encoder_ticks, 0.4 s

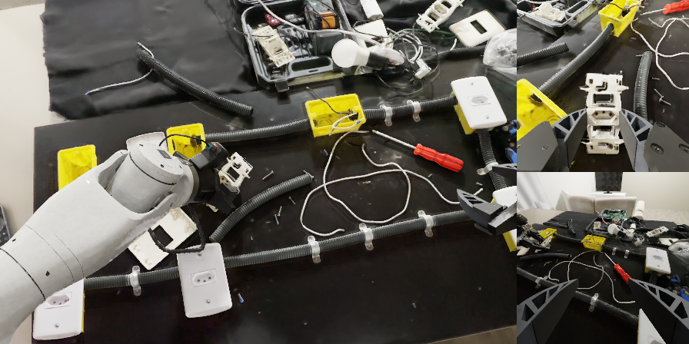R joints 11 29 -36 -111 60 12 23, 353 -419 167, 74 30 -60, 36 -93 -2, 76. L joints 34 -66 -8 -73 -54 40 -9, 504 -30 26, 30 -47 -83, -84 -54 0, 45. Camera 111 -12 860, 43 -9 -90, -20 -98 0
2173,2384,1642,786,2727,2188,2311,76,2437,1300,1959,1218,1434,2503,1950,45

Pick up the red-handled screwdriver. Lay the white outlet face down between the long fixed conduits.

2189,2238,1585,940,2715,2123,2380,52,2444,1381,1914,1094,1382,2560,2013,55
